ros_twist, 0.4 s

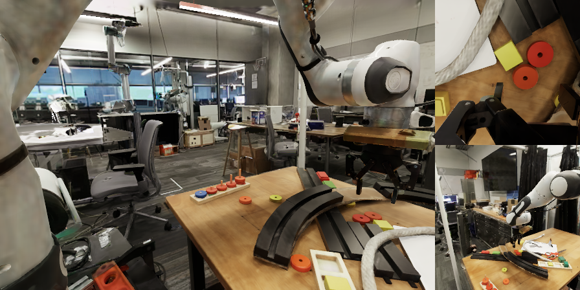R 666 -169 64, -1 0 -100, -7 100 1, 62. Camera 61 -295 305, 63 75 -21, 76 -65 -3

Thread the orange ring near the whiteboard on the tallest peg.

twist: {linear: {x: 0.002, y: 0.000, z: -0.028}, angular: {x: 0.00, y: -0.01, z: 0.04}}
gripper: {position: 0.062}
